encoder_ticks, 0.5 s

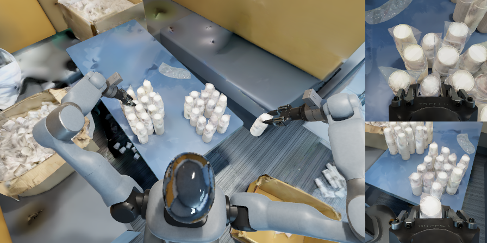R joints -50 -44 18 95 84 -13 -75, 393 -323 340, 24 55 -80, 91 -41 0, 40. L joints 91 57 -27 -85 -99 10 49, 548 325 150, 27 -36 -89, -80 -60 0, 47. Camera -92 12 1170, 47 3 -88, 8 -100 1
1484,1545,2254,3129,3002,1901,1196,40,3084,2695,1741,1079,917,2162,2605,47

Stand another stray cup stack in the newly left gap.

1484,1545,2254,3129,3002,1901,1196,24,3093,2692,1739,1070,916,2154,2586,25
